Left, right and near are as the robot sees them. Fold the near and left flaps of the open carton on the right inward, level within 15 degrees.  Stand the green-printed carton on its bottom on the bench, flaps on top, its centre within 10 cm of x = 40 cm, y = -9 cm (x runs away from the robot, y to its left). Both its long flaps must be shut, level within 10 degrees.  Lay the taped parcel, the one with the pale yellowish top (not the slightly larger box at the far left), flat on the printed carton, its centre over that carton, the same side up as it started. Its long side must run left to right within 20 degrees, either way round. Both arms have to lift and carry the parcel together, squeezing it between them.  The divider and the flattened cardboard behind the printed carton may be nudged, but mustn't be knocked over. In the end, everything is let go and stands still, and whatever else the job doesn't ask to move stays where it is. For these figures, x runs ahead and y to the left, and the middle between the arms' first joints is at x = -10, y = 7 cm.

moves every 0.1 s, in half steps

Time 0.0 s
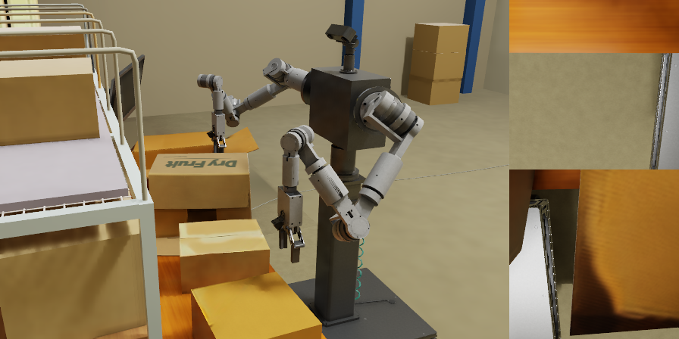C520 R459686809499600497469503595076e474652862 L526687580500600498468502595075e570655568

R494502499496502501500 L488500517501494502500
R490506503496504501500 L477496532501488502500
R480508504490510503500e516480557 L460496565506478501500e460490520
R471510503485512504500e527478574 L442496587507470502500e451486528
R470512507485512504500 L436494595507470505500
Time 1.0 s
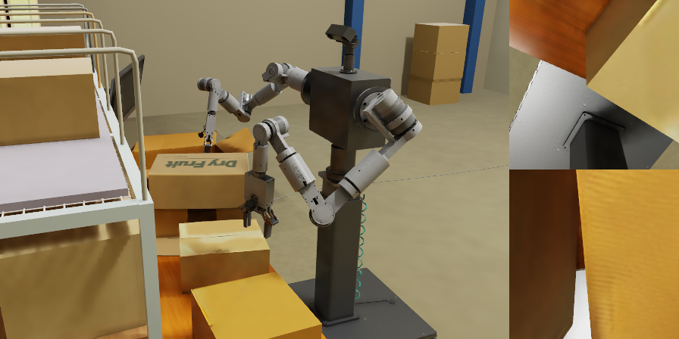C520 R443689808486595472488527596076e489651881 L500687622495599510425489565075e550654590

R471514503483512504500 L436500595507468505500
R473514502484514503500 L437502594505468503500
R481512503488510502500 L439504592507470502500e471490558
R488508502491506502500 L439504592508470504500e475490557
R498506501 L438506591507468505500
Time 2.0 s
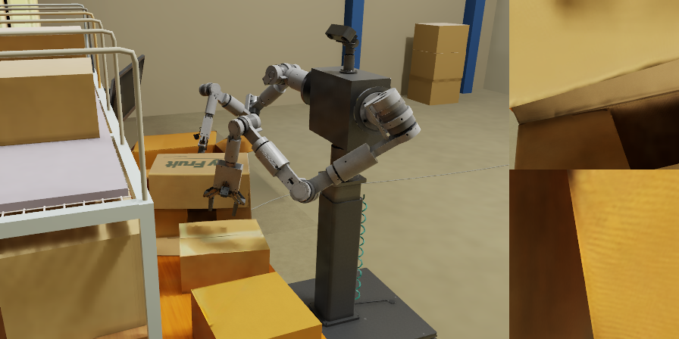C520 R436691808480590462497538592076e499654884 L469693672482597518402480507075e538651625

R504502502 L439512590505470503500e476466540
L438510588507470505500
L453506568505476503500
L467502548503486503500
L483498520500494503500e486480496
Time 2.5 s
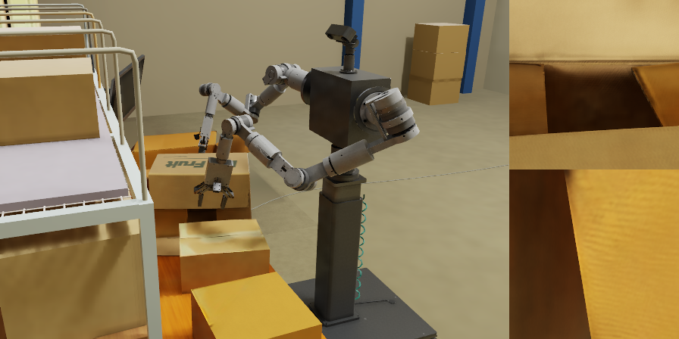C520 R436691808480590462497538592076e499654885 L458697690477595518403479485075e534645636

L493494501e489486483
L495496491
L496496495
L496496495
L496496495
L497498497
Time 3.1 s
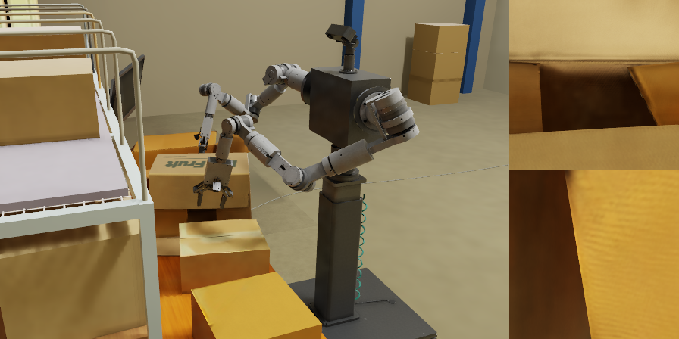C520 R436691808480590462496538592076e499654885 L457696690476595518404479485075e533643634

hold
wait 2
L502510499500500500460
L502520499500500500460
L502540499500500500460
L503554500500500500461e508512475
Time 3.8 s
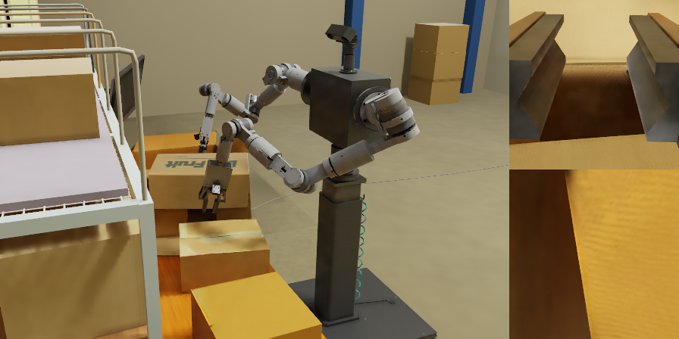C520 R436691808480590462496538592076e499654885 L457701691475595518404477485020e534645634

R500500497 L506556498502498499480e505510472
R501500492 L503552495500500500494
R502500483 L502548493500500500506
R502500477 L502546490500500500506
R501500476 L505528481500500500506e503506472
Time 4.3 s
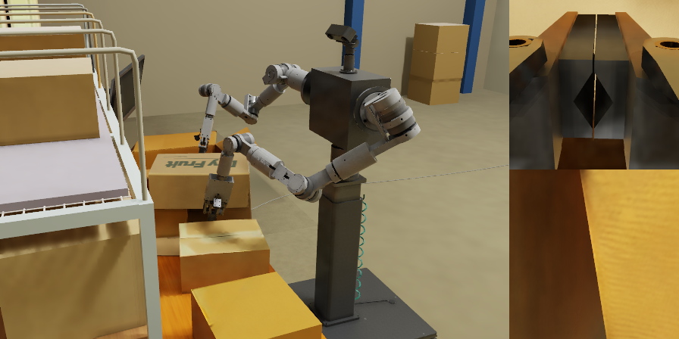C520 R437692805480590462497538592076e497655883 L457713689475595518404478485000e537649629

R499500474 L505512472500498500506e499500462
R503500472 L506504464500498500506
R503500469 L508504460499498498506
R502500465 L511502454499496498506
R501500463 L513502456500496500506
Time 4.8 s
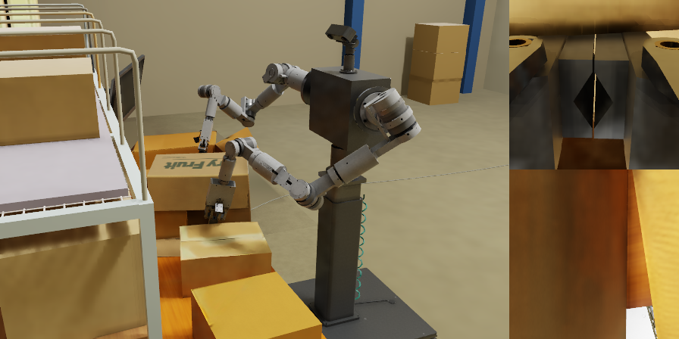C520 R437692797480591463497538593076e493657877 L459713680475595518404478483000e538651620

R501498460 L513504453500496500506
R501498457 L513502453500496500506
R502498459 L514502454499494498506
R502500462 L513502456499494498506
R499500498508494501500 L508492470500496500506
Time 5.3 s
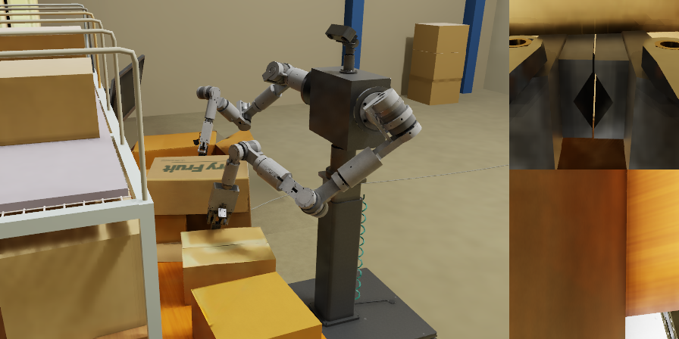C520 R438692789480591463497537593076e488659869 L462713670474595517405478480000e542654613

R493498535515490503500e474472516 L506484485500498500506
R483496545524486506500e461464512 L505462506500498500506
R476496540529484507500 L504442520500500500506
R473494536531484506500 L511424522500500500506
R471494534531482506500 L518414519500500500506e480482529
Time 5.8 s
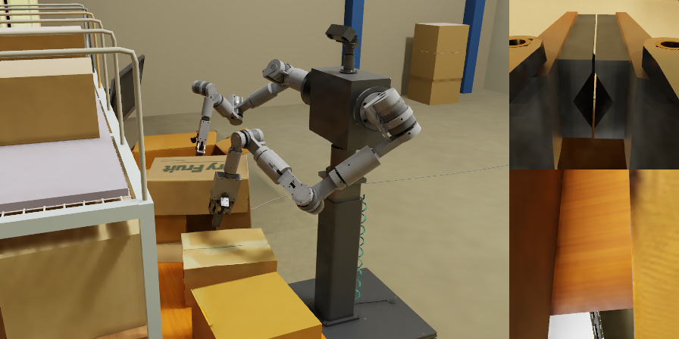C520 R434692798480597483481514597076e477652868 L465701670475595516405478478001e539651613

R473494533531482506500 L516432516500502500506e487490529
R473492533532484507500 L512454511500500500506
R479494525524488506500 L507478505500500500506
R484496516515492503500 L501494502500500500506
R492498509508496501500 L500500500500500500506
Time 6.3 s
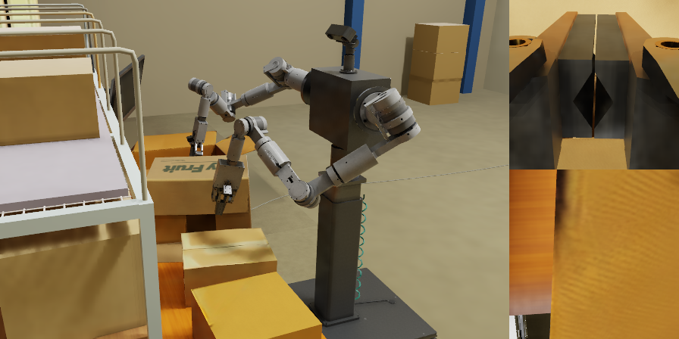C520 R429691804478597501470493595076e469647863 L467692672475595516405478478001e537649617

L500500500500500500506
L500500500500500500506
L500500500500500500506
L500500500500500500506
R502504499504502502500 L500500500500500500506
R502510499508504504500 L500500500500500500506
R502514496513504503500 L500500500500500500506
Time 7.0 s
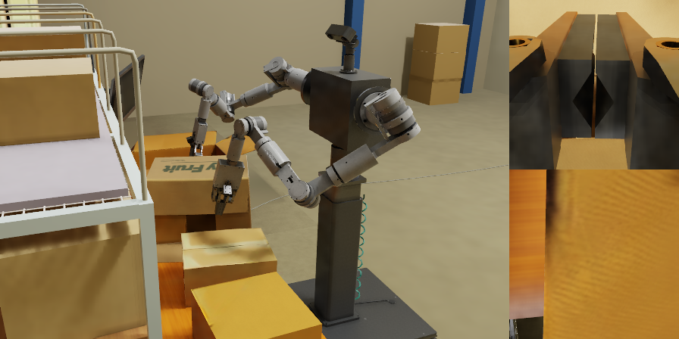C520 R428692805476597506472487595076e468647860 L467692672475595516405478478001e537649617

R502516496514506504500 L500500500500500500506
R502514496514508504500 L500500500500500500506
R503516497514506504500 L500500500500500500505
R500530503514504504500 L500500500500500500505
R498544507513500503500 L500500500500500500505
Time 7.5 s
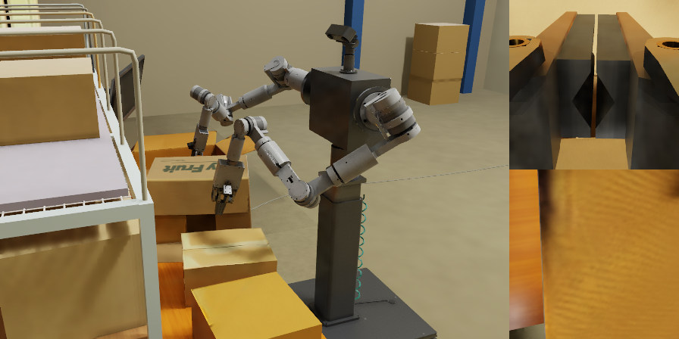C520 R428698805473594520478474594076e467650853 L467692672475595516405478478001e537649617

R497542513511500504500 L500500500500500500505
R494536515511500504500 L500500500500500500505
R494530521513500503500 L500500500500500500505
R494526524513500503500 L500500500500500500505
R494516518510500502500 L500500500500500500505
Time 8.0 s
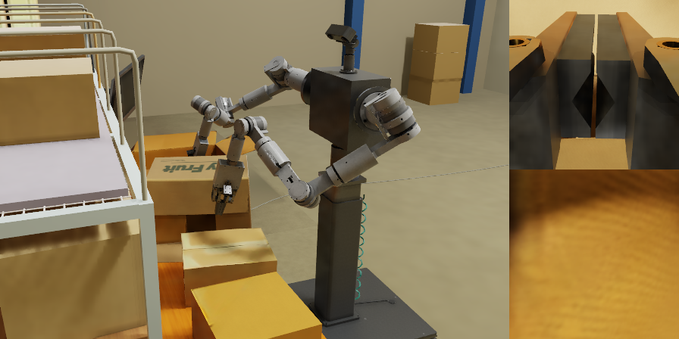C520 R427706810470591530479463591076e468652852 L467692672475595516405478478001e537649617

R497508513507500502500 L500500500500500500505
R498500510 L500500500500500500505
R496498508 L500500500500500500505
R498488507 L500500500500500500505
R498478504 L500500500500500500505
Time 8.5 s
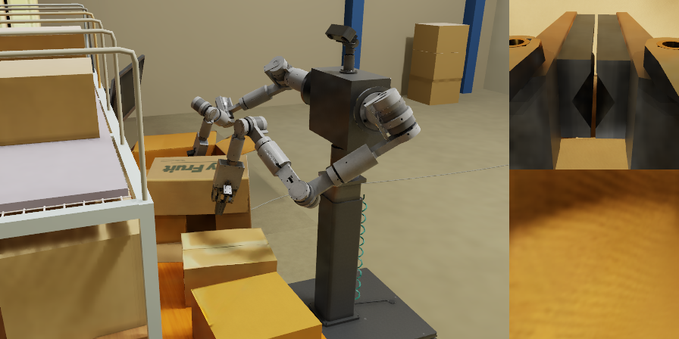C520 R427706812470590532479461590076e468651853 L467692672475595516405478478001e537649617

R496462508499498498500 L500500500500500500505
R495450512e480470517 L500500500500500500505
R491442520492498499500 L500500500500500500505
R488436526487496497500 L500500500500500500505
R485438538483498496500 L500500500500500500505
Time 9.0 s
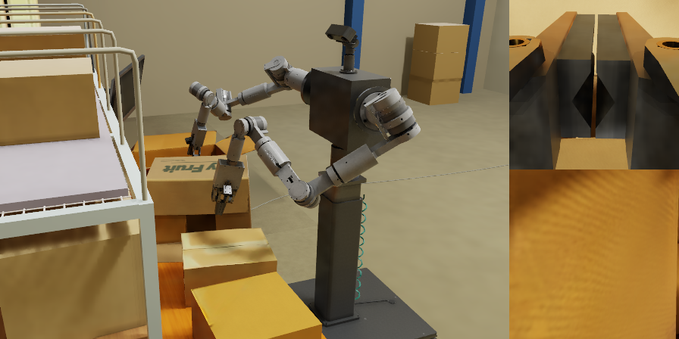C520 R425693815471592526475467591076e464644859 L467692672475595516405478478001e537649617

R484442547479498494500 L500500500500500500505
R482450559476498494500 L500500500500500500505
R480456566476498494500 L500500500500500500505
R476468575476496494500 L500500500500500500505
R476478580479496494500 L500500500500500500505
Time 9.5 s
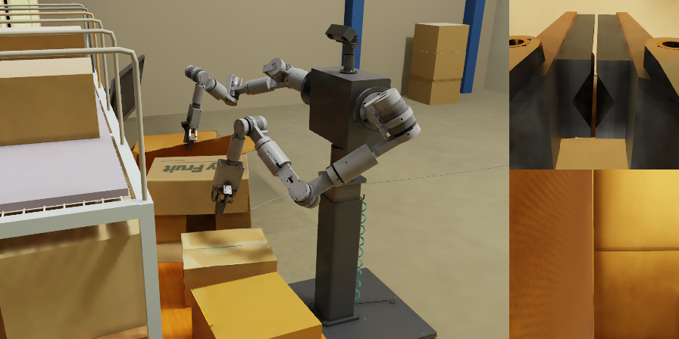C520 R419680832476597503470490595076e473630885 L467692672475595516405478478001e537649617

R477490584489500496500 L500500500500500500505
R477496584 L500500500500500500505
R477508576503502500500 L500500500500500500505
R478516570 L500500500500500500505
R481526565506500501500 L500500500500500500505
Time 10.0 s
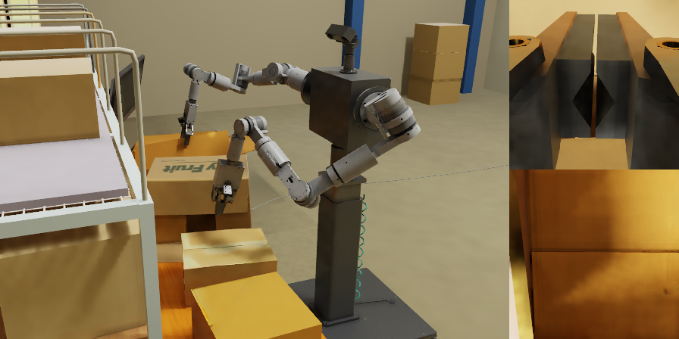C520 R412681852477597501470492595076e484619900 L467692672475595516405478478001e537649617

R483532564507500502500 L500500500500500500505
R484542555507500502500 L500500500500500500505
R487550550508502501500 L500500500500500500505
R491552539510502502500 L500500500500500500505
R493552529507500502500 L500500500500500500505
